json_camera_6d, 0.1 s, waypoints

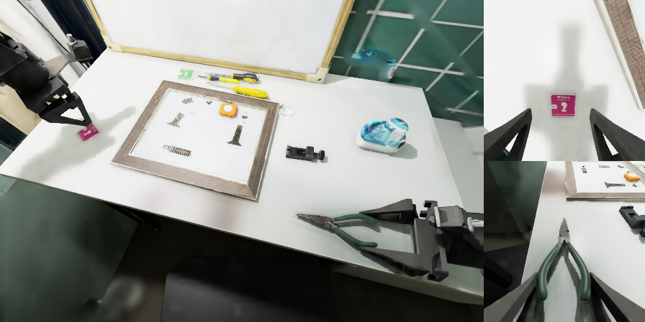R 209 118 360, -85 2 53, 27 -85 46, 55. L -340 -101 446, 12 37 92, 70 62 -34, 62. Base. Camera 393, 0 -49 -87
{"right": {"position": [0.209, 0.118, 0.360], "rotation": [-0.456, -0.532, -0.713, 0.267, -0.846, 0.461], "gripper": 0.055}, "left": {"position": [-0.340, -0.101, 0.446], "rotation": [0.701, -0.687, 0.191, 0.703, 0.622, -0.343], "gripper": 0.062}, "base": [0.000, 0.000, 0.000]}

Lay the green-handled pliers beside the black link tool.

{"right": {"position": [0.210, 0.120, 0.361], "rotation": [-0.454, -0.534, -0.713, 0.267, -0.846, 0.462], "gripper": 0.069}, "left": {"position": [-0.341, -0.101, 0.447], "rotation": [0.709, -0.681, 0.181, 0.694, 0.630, -0.349], "gripper": 0.063}, "base": [0.000, 0.000, 0.001]}
